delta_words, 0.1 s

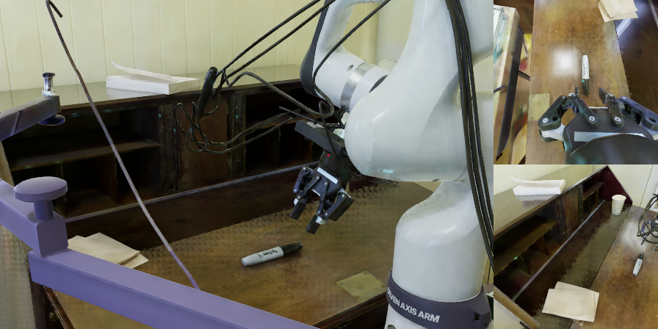R 113 429 983, -50 85 -15, -51 -15 85, 53. Camera 468, 0 30 95, 100 0 0

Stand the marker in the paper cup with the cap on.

R left 3 down 9 tipaway 0 open 1
